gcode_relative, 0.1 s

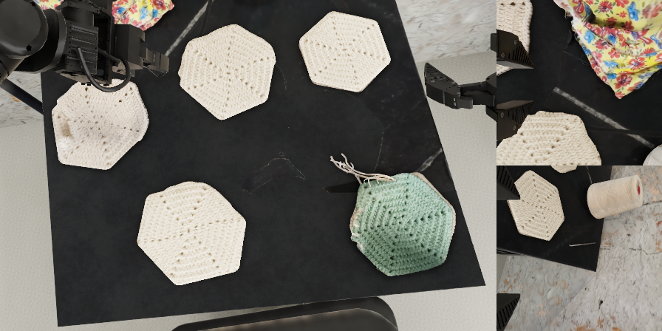R 484 -342 136, 78 23 -58, 28 -96 -1, 108. L 583 156 61, 25 -8 -96, -22 -98 2, 43. Camera 136 -19 853, 29 2 -96, -14 -99 -6

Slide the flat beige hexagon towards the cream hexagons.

T2 G91 G1 X-5.4 Y11.9 Z0.5 A0.2 B1.1 C1.5 S42.7
